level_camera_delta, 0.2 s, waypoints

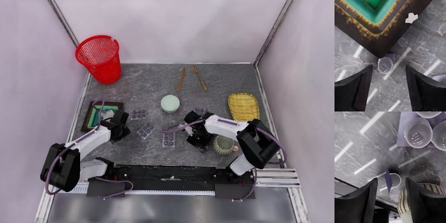R 162 936 314, 1 100 -2, 61 1 79, 50. L -291 934 382, -28 87 40, 81 -1 59, 57. Camera 956, -3 87 49, 100 4 0

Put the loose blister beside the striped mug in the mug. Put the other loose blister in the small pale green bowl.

R500500501500500500499 L495501500499498503499
